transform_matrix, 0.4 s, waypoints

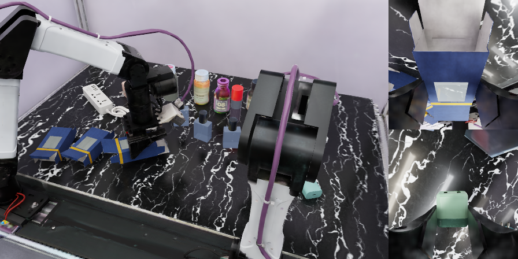R 331 -251 61, 49 34 -80, 57 -82 -1, 41. L 245 94 54, 4 -1 -100, -72 -69 -2, 62. Camera -305 -324 651, 72 31 -63, 40 -92 0
right matrix: 0.662 0.566 0.491 0.331 0.449 -0.825 0.345 -0.251 0.600 -0.008 -0.800 0.061; gripper: 0.041
left matrix: 0.691 -0.722 0.041 0.245 -0.722 -0.691 -0.012 0.094 0.037 -0.021 -0.999 0.054; gripper: 0.062

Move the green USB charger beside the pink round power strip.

right matrix: 0.626 0.585 0.516 0.364 0.452 -0.811 0.372 -0.302 0.636 0.000 -0.772 0.081; gripper: 0.035
left matrix: 0.519 -0.854 0.030 0.248 -0.852 -0.520 -0.060 0.086 0.067 0.006 -0.998 0.062; gripper: 0.056
